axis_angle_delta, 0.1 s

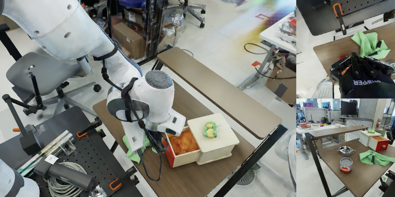R 461 -106 105, -1 1 -100, 23 97 1, 5. Camera 224 -409 806, 38 54 -75, 82 -57 0

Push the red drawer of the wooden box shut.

position: -0.5 0.1 -3.9; rotation: -0.20 -0.13 -0.97 6.1; gripper: 0.2
